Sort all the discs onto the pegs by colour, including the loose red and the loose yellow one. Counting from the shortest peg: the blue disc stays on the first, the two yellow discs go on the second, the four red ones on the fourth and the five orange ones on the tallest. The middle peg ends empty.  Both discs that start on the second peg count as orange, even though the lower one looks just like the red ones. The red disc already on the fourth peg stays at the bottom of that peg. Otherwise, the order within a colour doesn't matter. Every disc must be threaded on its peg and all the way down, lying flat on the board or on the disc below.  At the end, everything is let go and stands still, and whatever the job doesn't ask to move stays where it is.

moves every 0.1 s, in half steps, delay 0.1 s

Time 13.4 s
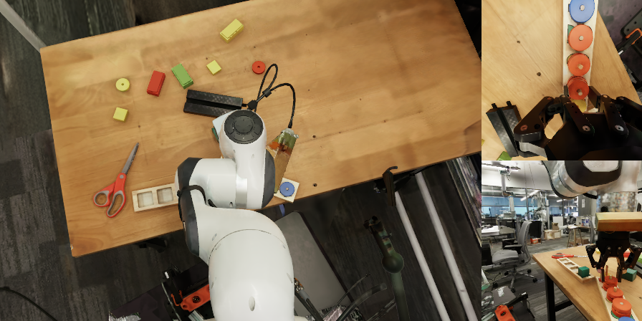C575 R501771314500600501466501406035e506637218

R499504493
R499504493
R498504495
R498502495498502499537
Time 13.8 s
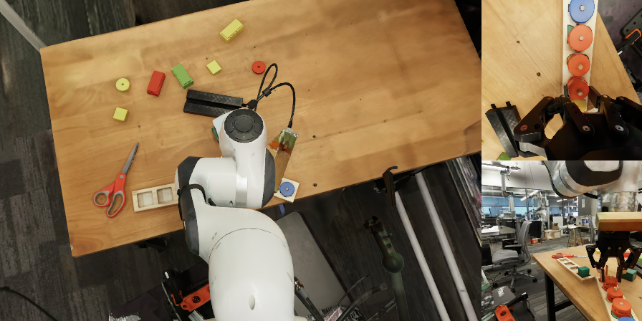C575 R501771314500600501466501406035e506637218

R498500495500502500537
R487488499500502500537
R476474510502502501529
R455476523503502499520
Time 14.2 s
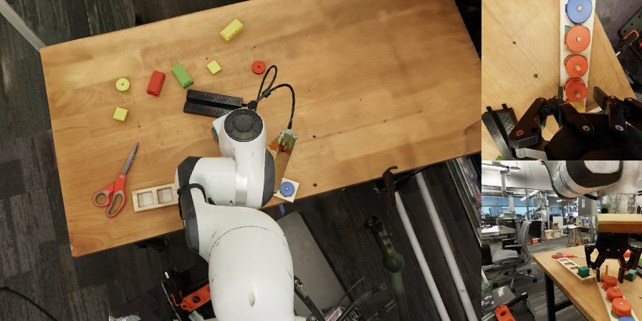C575 R501772312500600498466498406061e505637219

R437482536504504500511
R442494534504504500500
R455506527503506502500
R475512520503506502500
